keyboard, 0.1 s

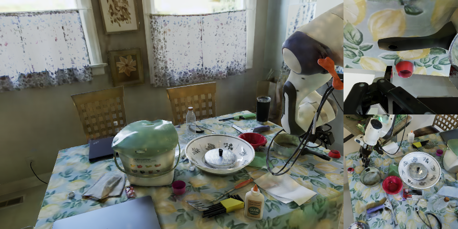R 636 537 868, 47 87 17, -42 5 90, 82. Camera 629, -3 37 93, 100 7 0

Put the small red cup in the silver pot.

> d13 f4 e2 x1
